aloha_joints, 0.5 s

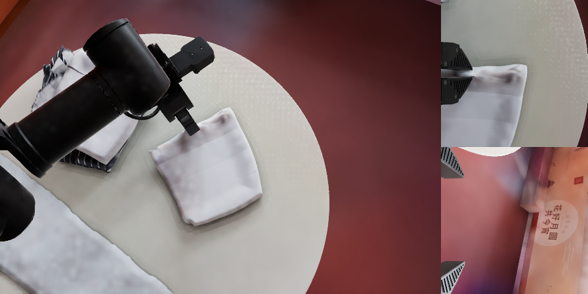R joints 5 -14 -21 -139 12 74 48, 478 -340 176, 77 21 -60, 26 -97 -1, 108. L joints -68 35 -64 -70 33 79 -40, 559 226 68, 9 -19 -98, -62 -77 9, 10. Camera 200 32 957, 35 12 -93, 33 -94 0
[-1.192, 0.611, -1.111, -1.230, 0.579, 1.372, -0.695, 0.09, 0.080, -0.239, -0.363, -2.424, 0.204, 1.298, 0.844, 1.00]

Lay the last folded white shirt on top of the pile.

[-1.272, 0.735, -0.908, -1.235, 1.773, 1.546, 0.459, 0.00, 0.080, -0.239, -0.363, -2.424, 0.204, 1.298, 0.844, 1.00]
